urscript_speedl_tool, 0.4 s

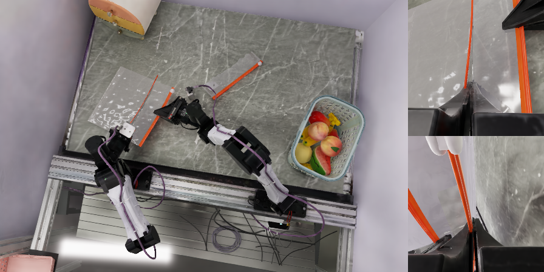R -176 1311 360, -85 25 46, 21 97 -13, 2. L -273 1258 281, 36 40 85, 87 18 -45, 2. Camera 1371, 0 98 20, 100 0 0

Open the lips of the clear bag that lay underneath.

speedl(in_tool([0.001, 0.032, 0.011, 0.00, 0.00, -0.01]), a=5) # right
rq_move(255) # right
speedl(in_tool([-0.007, 0.014, 0.004, 0.03, -0.08, 0.25]), a=5) # left
rq_move(255) # left
